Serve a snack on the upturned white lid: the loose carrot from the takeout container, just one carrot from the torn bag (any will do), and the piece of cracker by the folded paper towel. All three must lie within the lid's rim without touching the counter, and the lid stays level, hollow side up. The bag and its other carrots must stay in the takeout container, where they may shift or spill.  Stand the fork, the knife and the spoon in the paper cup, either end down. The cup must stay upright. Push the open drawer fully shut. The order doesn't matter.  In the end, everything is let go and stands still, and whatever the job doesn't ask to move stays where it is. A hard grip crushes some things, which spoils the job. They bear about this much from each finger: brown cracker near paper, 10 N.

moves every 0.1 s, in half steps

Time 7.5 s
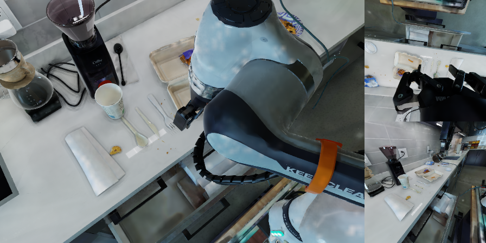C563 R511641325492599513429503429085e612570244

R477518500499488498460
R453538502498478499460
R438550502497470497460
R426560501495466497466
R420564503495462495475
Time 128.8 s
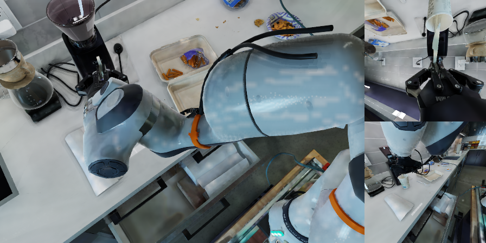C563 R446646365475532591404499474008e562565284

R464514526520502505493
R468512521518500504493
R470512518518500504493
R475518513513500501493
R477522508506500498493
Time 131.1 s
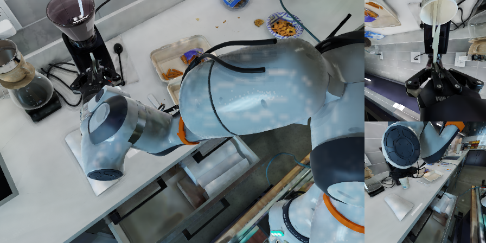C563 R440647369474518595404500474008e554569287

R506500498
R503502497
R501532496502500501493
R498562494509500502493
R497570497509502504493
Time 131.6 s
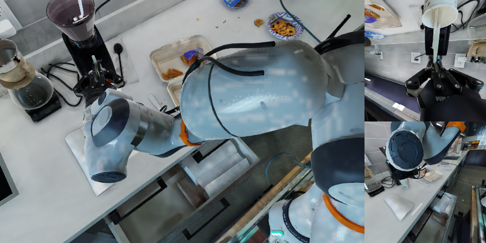C563 R442650368474518595404501473008e554569287

R494586500510502506493
R490588503506502507493
R489582505506502507493
R489558507504502507493
R488546507504502507493
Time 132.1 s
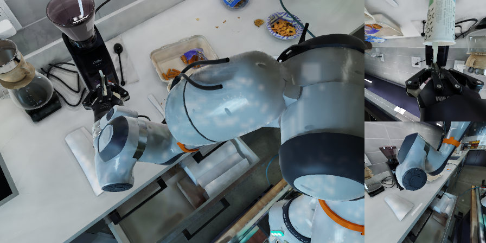C563 R442664367474516595404502473008e547573290

R486538508504502507493
R485534506504502507493
R485534506504502507493
R483532507504502507493
R483528507504502507493
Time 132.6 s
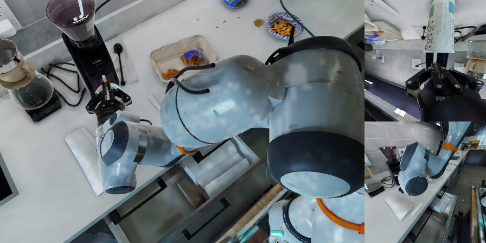C563 R443670367474516595404502473008e544575291

R481526507504502507493
R481526507504502507493
R482526509504502507493
R484520509504502507493
R484514509504502507493
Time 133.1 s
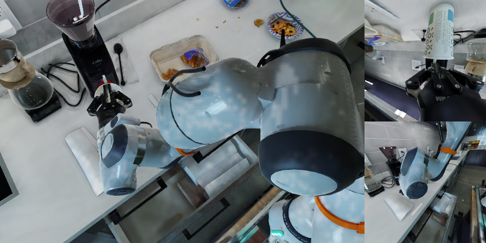C563 R443674367474516595404503474008e542577292

R483508507504500507493
R483506507504500507493
R483506507502502508493
R487508506502502506493
R490508503
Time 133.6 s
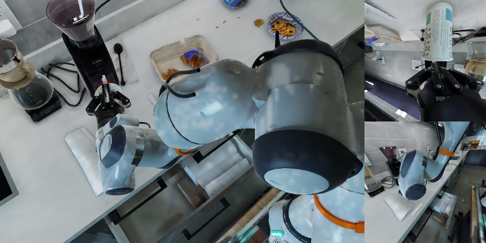C563 R441674368474514596403500474008e541578293

R494504502
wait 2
R502496499
R502496499
R504498499
R504498499
R504498499
R504498499
R504498499
R504498499
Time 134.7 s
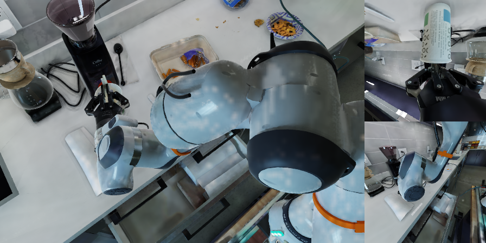C563 R440675368475514596403500474008e539579293

R504498499500500500514
R504498499500500500514
R504498499500500500514
R504498499500500500506
R504498499
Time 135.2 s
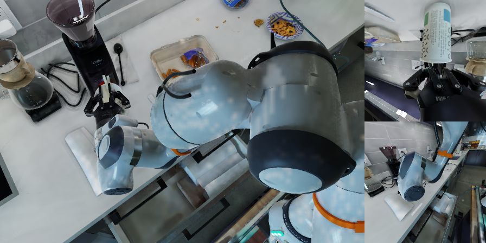C563 R440675368475514596403500474022e539579293

hold
hold
hold
hold
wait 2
R507492471489500497500
